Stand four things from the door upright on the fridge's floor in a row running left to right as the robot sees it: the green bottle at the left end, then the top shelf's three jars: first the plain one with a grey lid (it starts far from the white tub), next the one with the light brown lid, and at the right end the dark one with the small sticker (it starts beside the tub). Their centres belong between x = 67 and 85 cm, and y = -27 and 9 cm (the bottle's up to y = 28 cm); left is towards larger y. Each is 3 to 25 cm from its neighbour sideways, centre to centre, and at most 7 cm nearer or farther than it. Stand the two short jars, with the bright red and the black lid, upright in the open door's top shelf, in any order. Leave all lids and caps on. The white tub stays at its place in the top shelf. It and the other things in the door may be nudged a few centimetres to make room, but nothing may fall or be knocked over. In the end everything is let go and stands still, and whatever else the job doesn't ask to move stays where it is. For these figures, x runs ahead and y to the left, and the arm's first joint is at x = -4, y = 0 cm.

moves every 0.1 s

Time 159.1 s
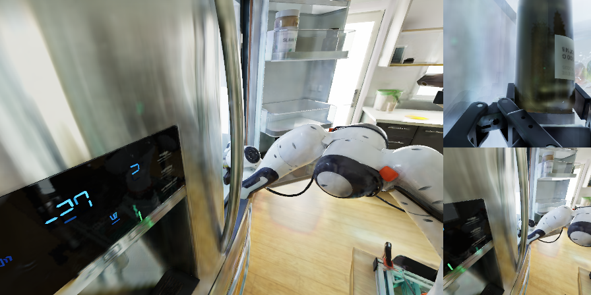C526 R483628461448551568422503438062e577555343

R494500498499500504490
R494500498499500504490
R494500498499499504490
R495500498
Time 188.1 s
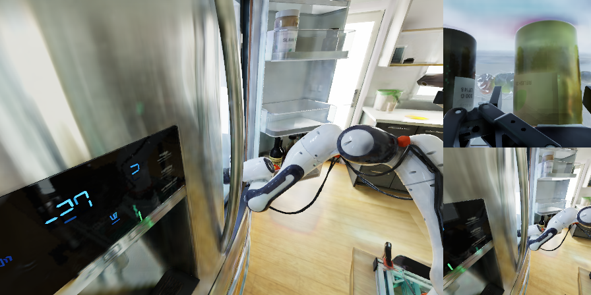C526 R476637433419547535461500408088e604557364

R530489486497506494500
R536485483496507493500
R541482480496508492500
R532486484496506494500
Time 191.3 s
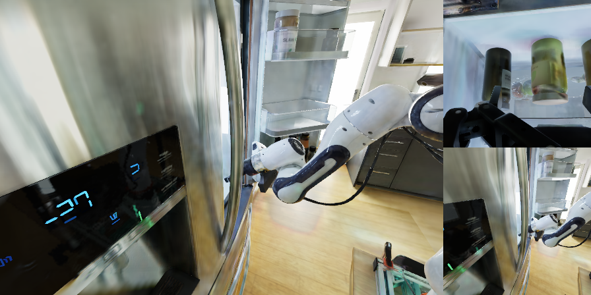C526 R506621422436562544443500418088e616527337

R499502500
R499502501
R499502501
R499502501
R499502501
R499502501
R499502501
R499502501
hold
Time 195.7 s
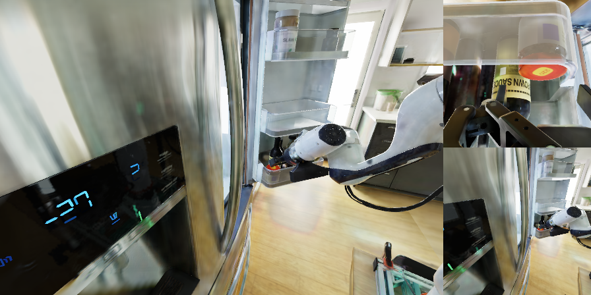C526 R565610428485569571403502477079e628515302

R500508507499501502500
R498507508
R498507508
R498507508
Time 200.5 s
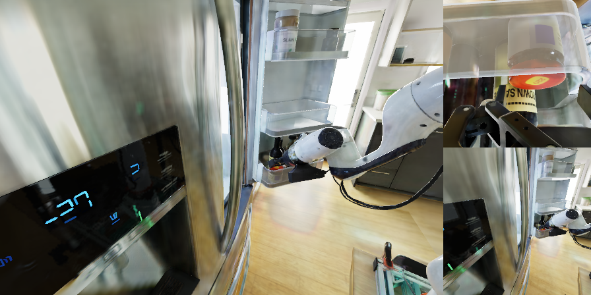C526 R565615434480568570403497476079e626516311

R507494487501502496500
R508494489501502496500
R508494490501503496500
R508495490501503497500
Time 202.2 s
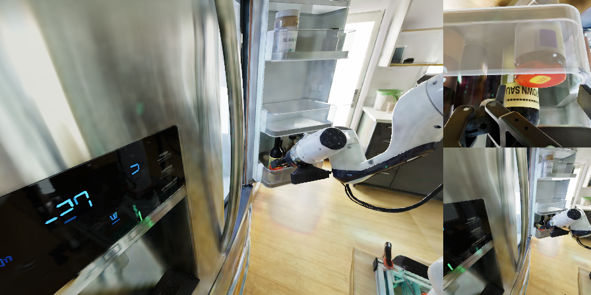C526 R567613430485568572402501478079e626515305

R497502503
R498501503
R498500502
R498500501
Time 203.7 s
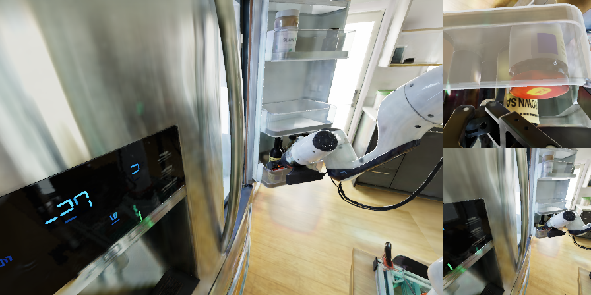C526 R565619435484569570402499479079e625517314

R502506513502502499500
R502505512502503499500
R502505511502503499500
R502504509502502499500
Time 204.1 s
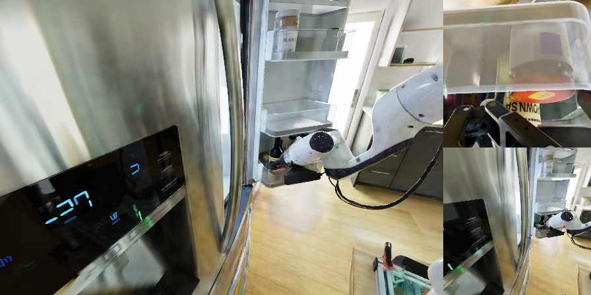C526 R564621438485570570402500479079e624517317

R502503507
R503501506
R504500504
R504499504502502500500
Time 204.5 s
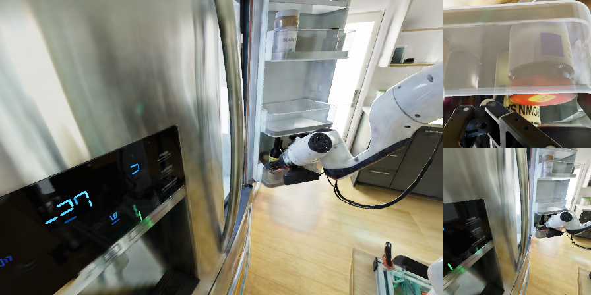C526 R564622438485570570402500479079e624518319

R504499503502502500500
R504499503502502500500
R504499503
R503499502
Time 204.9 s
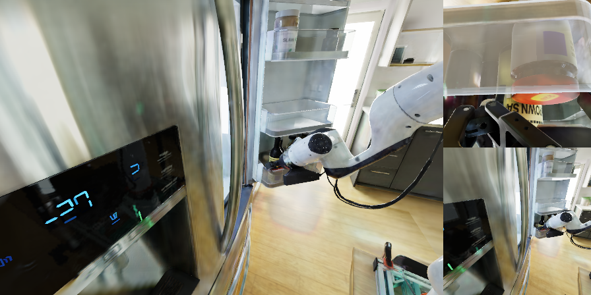C526 R565622439486568571402500480079e624518319

R502500501
hold
hold
hold
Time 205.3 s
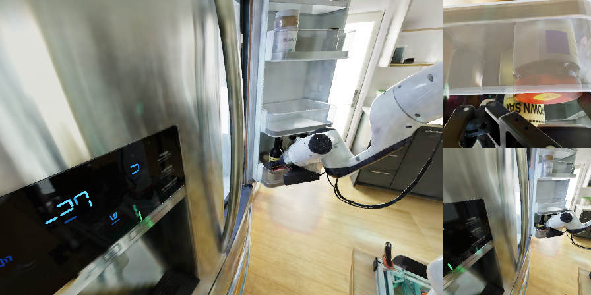C526 R565622439486568572402500481079e624518319

hold
R499500499500500500487
R498500499500500500487
R498500499500500500460
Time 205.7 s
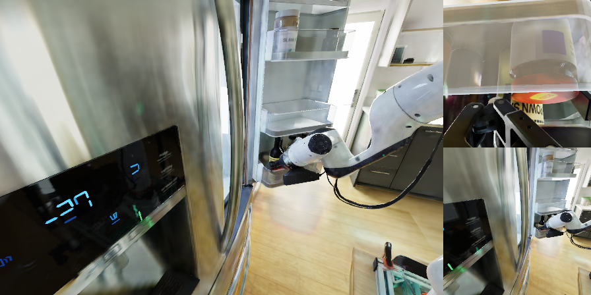C526 R564622439486568572402500480067e624518319

R499500500500500500460
R500500500500501500460
R500500500500501500460
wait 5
R499484501504500501490
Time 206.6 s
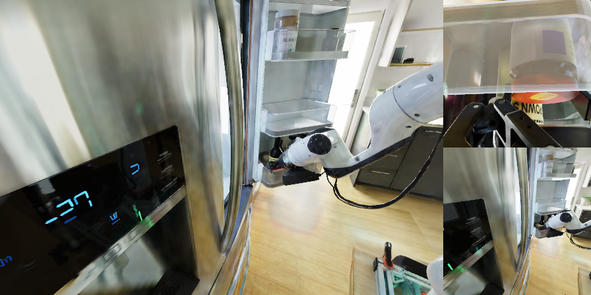C526 R564622439486568572402500481067e624518318

R499468503508500502490
R499452503512500502490
R499436503515500502490
R501424503516500502490
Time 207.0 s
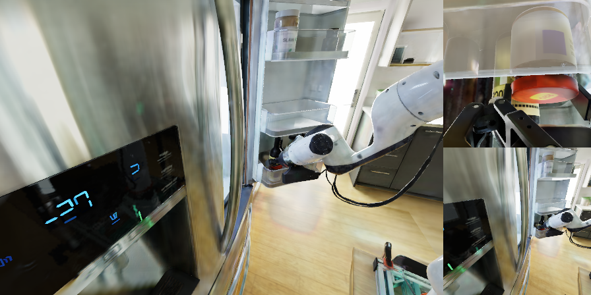C526 R563615440485563576402499481067e624517316

R503419501516500502490
R509429487513500501490
R514443474509500500490
R517459466506500499490
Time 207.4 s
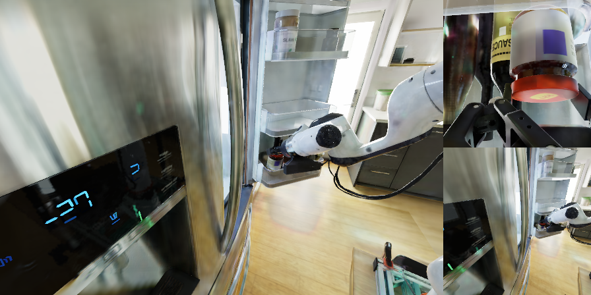C526 R563599439484555582402499481067e626515306

R518471461503500499490
R517479461
R515483465
R513486469
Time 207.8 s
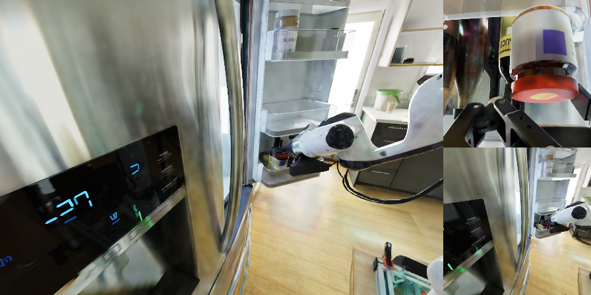C526 R566596431485554583402500482067e627515295

R511486473
R509485477
R508484480e511503470
R508484481e511503471
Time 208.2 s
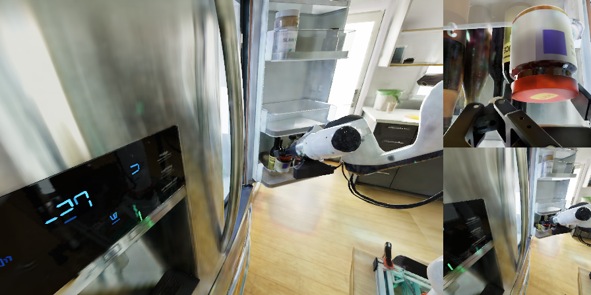C526 R568596427486554583402501482067e628515291

R507483481
R506483482
R504483484
R503484486
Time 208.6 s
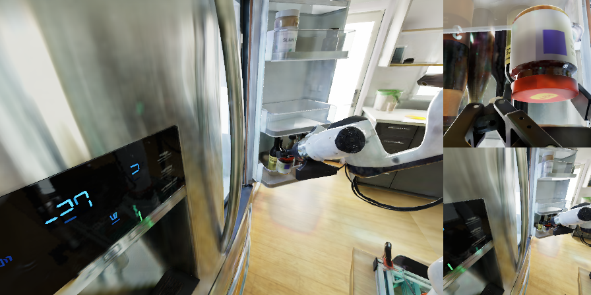C526 R569596425486554583402501483067e629515288

R503484488
R502485490
R502485490
R502484491
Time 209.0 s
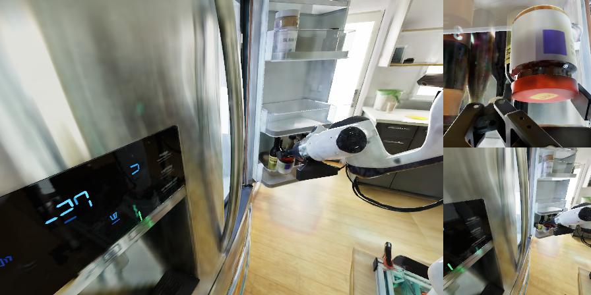C526 R569596424485554583402500482067e630516287

R502485491
R502488493
R501494495
R500499498
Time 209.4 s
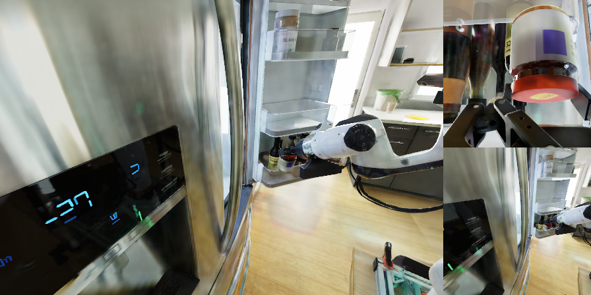C526 R570592422484553583402500481067e631516283

R499502501
R499503503
R498502503
R498502503
R498502503
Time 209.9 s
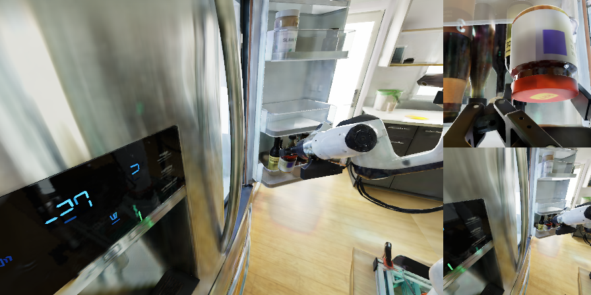C526 R570592421484553583402500481067e631516282

R498502503
R498502503
R498502503
R498502503
R498502503
R498500503
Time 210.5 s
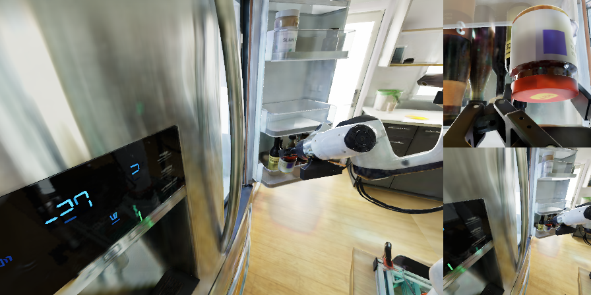C526 R570593422484553583402500481067e631516283

R499499503
R499498503
R499498502
hold
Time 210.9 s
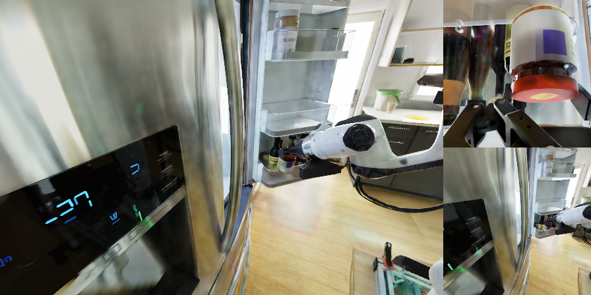C526 R570592422484553583402500481067e631516283

hold
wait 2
R511482488504506500490
R521463477508512501490
R529443467511517500490
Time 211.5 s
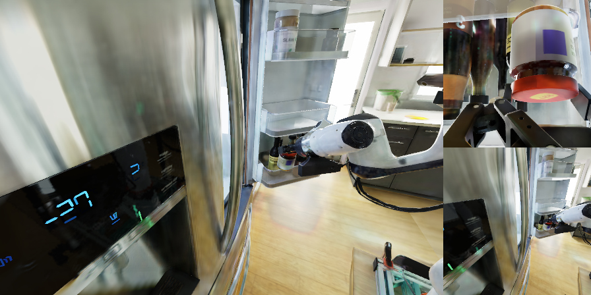C526 R570588423487552584401499485067e632517280

R534430457513520499490
R530446459510515499490
R530446459509514499490
R529446464506514499490
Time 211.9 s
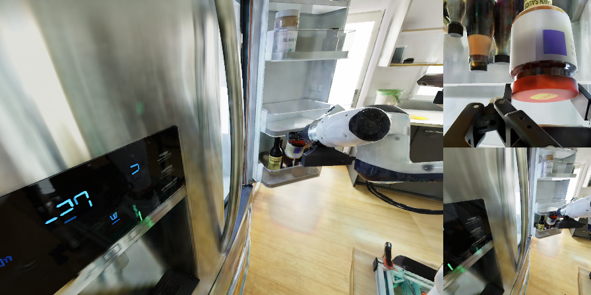C526 R576569415500543590400500500067e639523264

R527437470505515499490
R522428472504514499490
R517421476504512499490
R514419480503511499490
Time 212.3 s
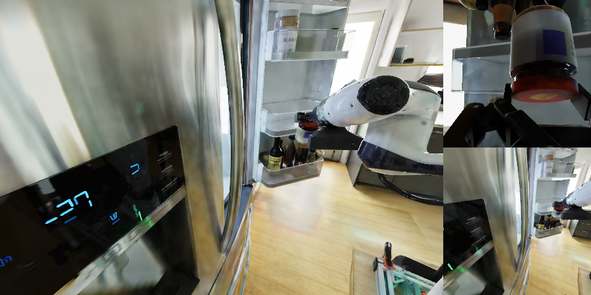C526 R581549408512540591401500513067e645528256

R511420485501509499490
R508421488500509499490
R506421492499507500490
R503422496498506500490
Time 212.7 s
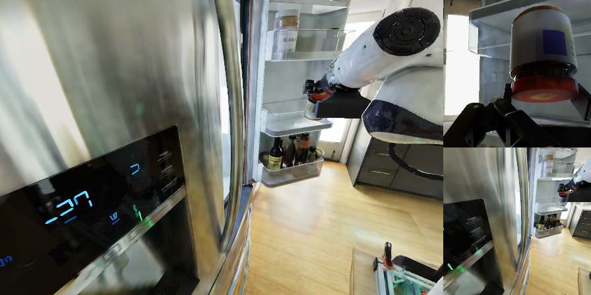C526 R583524404518538591402499520067e646528256

R499424502497504500490
R497425507495503500490
R495425512495501500490
R494425515494500500490
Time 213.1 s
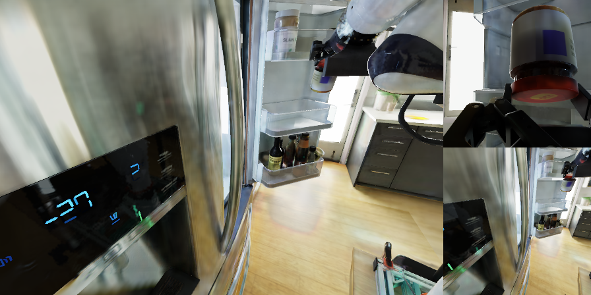C526 R583501403520539590402499522067e643524262

R495424518494497500490
R497424521494496500490
R500424525494492501490
R501425528494490501490
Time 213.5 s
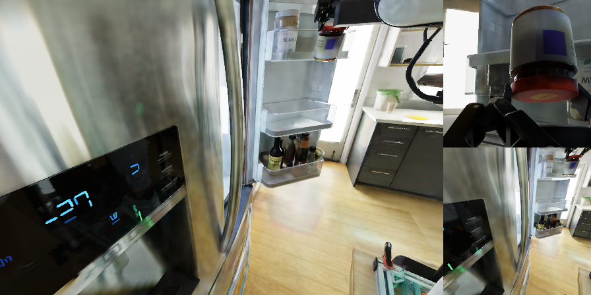C526 R583478407515542589401500516067e639519274

R505428533495485501490
R508430538497481500490
R513442542499478500490
R517453544501476500490
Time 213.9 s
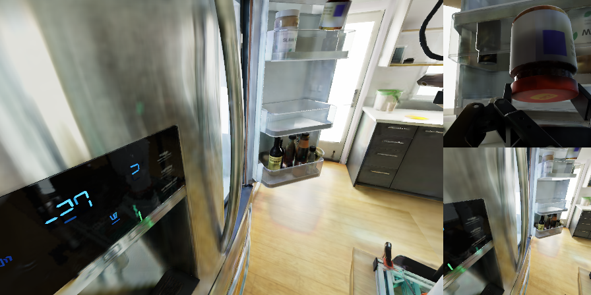C526 R588459415497545589400500496067e637516288

R515467547504476500490
R513476549506477501490
R507486540506483501490
R496493542504490501490
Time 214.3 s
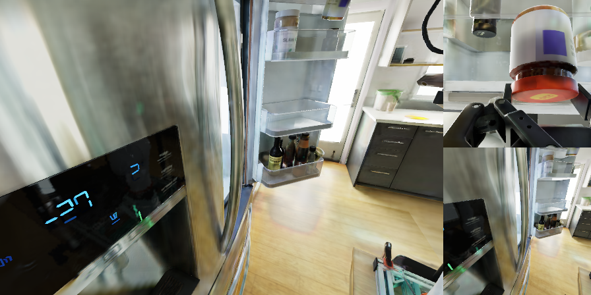C526 R594452428478541588403500475067e638515297

R485497543503494501490
R479497545502496501490
R477497550
R479497554
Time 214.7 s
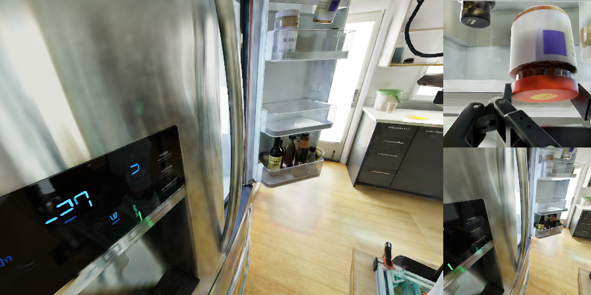C526 R591452438473540588404500471067e634515305

R481496550
R484510541498501499490
R487524532494501498490
R492538519489501497490
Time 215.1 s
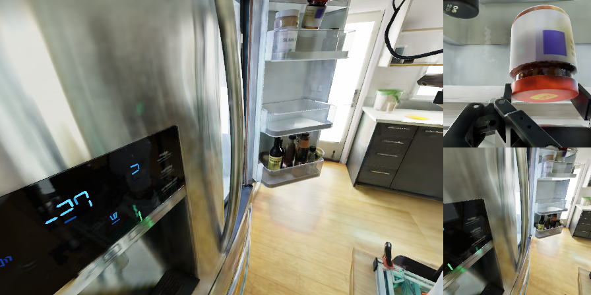C526 R586456450474543587404501471067e627517316

R498546509486500496490
R502536503488500497490
R504534501488500498490
R504533501489500498490
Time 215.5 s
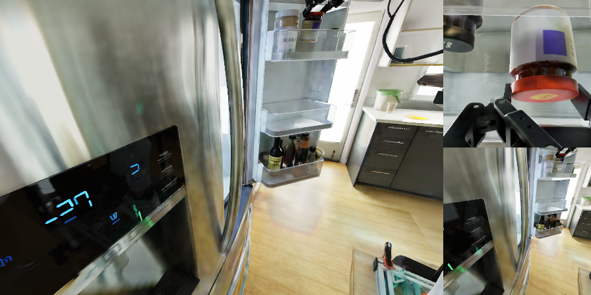C526 R585466451476553581404501471067e626517317

R503533502490501498490
R503531502491501498490
R503528502492500499490
R503525501493500499490
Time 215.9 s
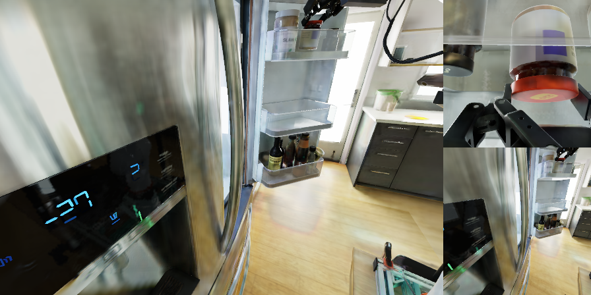C526 R585473451477559577404501471067e626517318

R503522500494500499490
R503520500494500499490
R504519499494500499490
R504519498494501499490
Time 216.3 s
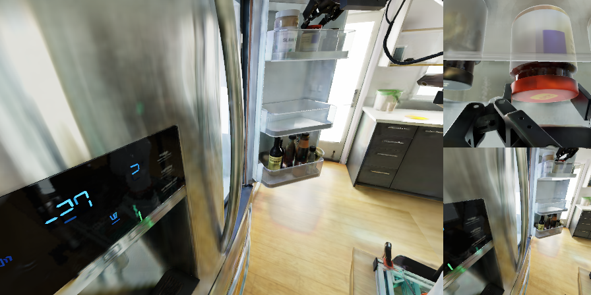C526 R585476450478563575404501471067e626517318

R504518498495501500490
R504515499496501500490
R503513499496501500490
R504511499497501500490
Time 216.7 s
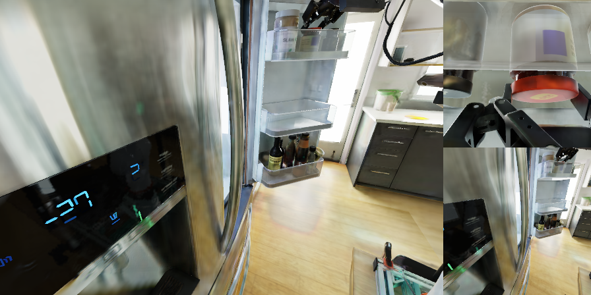C526 R585478450478564574404501471067e626517318

R504509499
R504509499
R504509499
R503508499
R502506498
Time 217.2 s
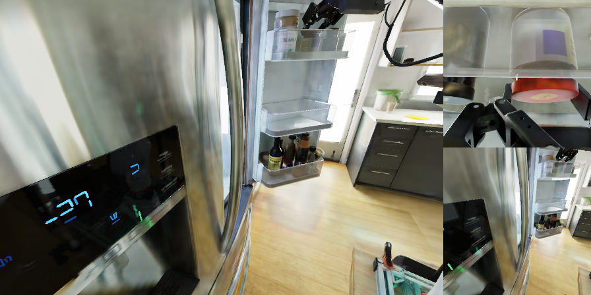C526 R586480451479565573404501471067e626517318

R501503497
R500500496
R500499496
R500499496
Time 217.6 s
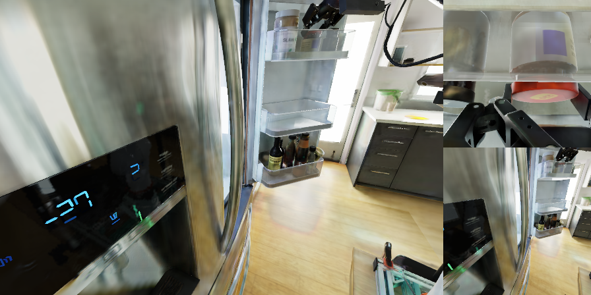C526 R586481450479566572404501471067e626517317

R500500498
hold
hold
hold
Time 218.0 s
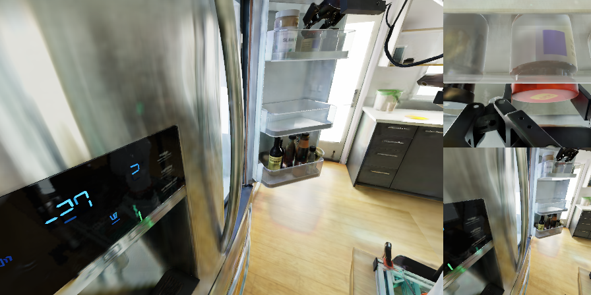C526 R586481450478566572404500471067e626517317

hold
hold
hold
R501499501500500500514
R501499501500500500513
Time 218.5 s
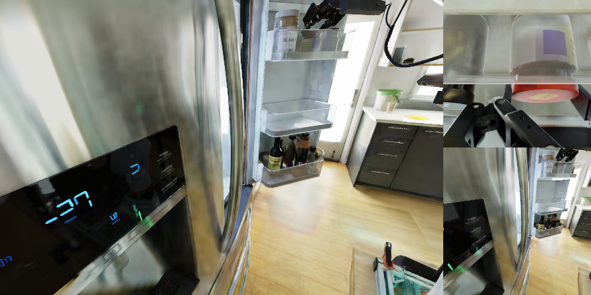C526 R586481450478566572404500471068e626517317

R501499501500500500513
R500499501500500500510
hold
R499502503
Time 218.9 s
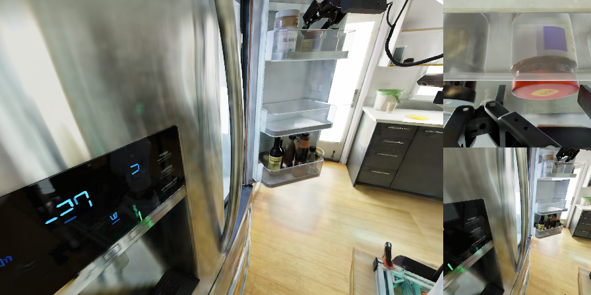C526 R586480450478566572404500471080e627517317

R499502503
R499502503
R499502503
R499502503
R499502503
R502492494503500500500
R504481485506500501500
R508473473508500502500
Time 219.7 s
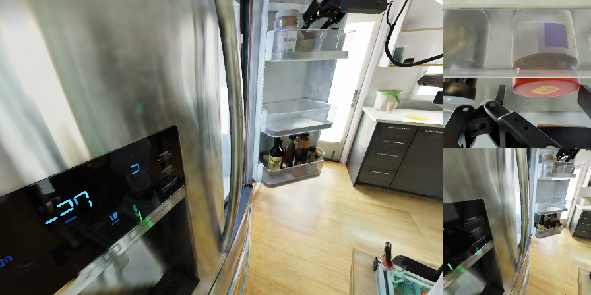C526 R586478450478564574404500472080e627517316

R511470461509500503500
R513478450507499503500
R514489446505499502500
R513498448504499501500
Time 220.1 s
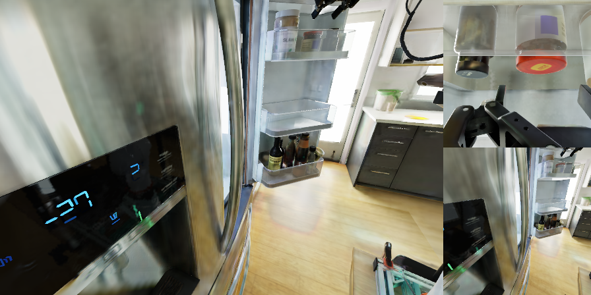C526 R591469439478558578404500472080e632515307

R508504460503499501500
R505507467
R504508473
R504507476
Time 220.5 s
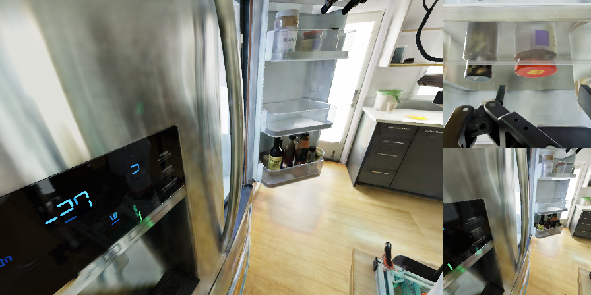C526 R593468430477557579404500472080e638515299

R504505478503499500500
R505504479
R505504480
R505505481
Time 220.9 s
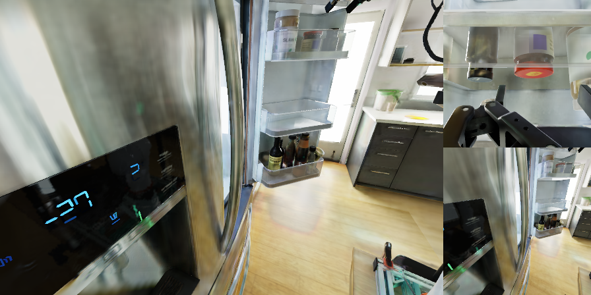C526 R594468427476556579404500471080e640515295

R504505482
R503505483
R503505485
R502505488
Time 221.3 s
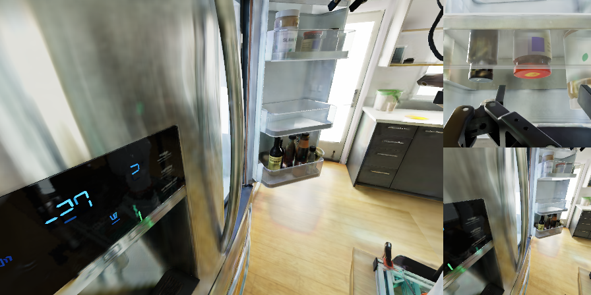C526 R594468424475556579404500471080e641515293

R502506490
R502506492
R502506492
R502506492
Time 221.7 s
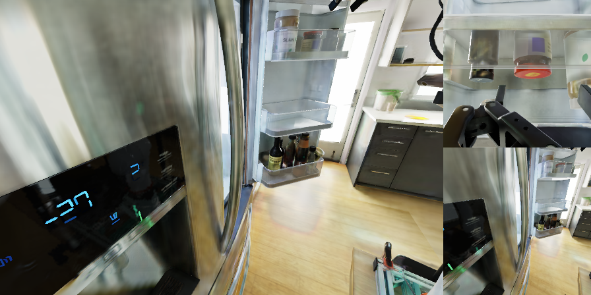C526 R595467423476556580404500471080e642516292

R501506493
R500507495
R499508498
R498507501
